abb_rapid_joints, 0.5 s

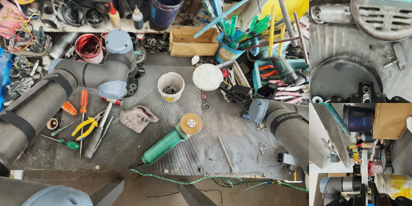R joints -98 -117 -115 -129 203 -90, 551 -267 145, 51 86 0, -1 0 -100, 13. L joints -97 -121 -97 -51 91 -17, 613 97 27, 2 1 -100, 17 -99 0, 12. Camera 305 -19 793, 26 1 -97, 3 -100 0
T_ROB_R: MoveAbsJ [-98.0,-116.6,-114.6,-128.7,202.9,-90.0], vmax, fine, tool0;
T_ROB_R: g_MoveTo 12.9;
T_ROB_L: MoveAbsJ [-96.9,-121.1,-96.9,-50.7,90.5,-17.3], vmax, fine, tool0;
T_ROB_L: g_MoveTo 12.1;

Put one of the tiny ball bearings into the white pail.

T_ROB_R: g_MoveTo 0.1;
T_ROB_L: MoveAbsJ [-101.2,-112.4,-87.8,-68.1,90.2,-25.1], vmax, fine, tool0;
T_ROB_L: g_MoveTo 0.0;
